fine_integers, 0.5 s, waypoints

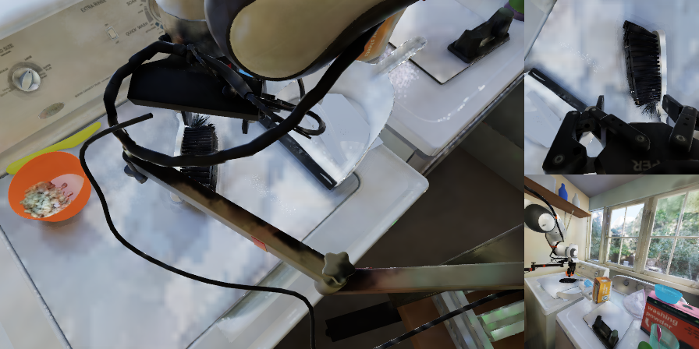R 545 -377 100, 4 3 -100, 91 -42 3, 84. Camera 566 -62 533, -13 -44 -89, -96 28 0
54468,-37749,9969,-26492,-16868,-759,8401

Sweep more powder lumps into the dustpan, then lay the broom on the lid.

58647,-37378,7745,-24738,-18393,-1034,8440
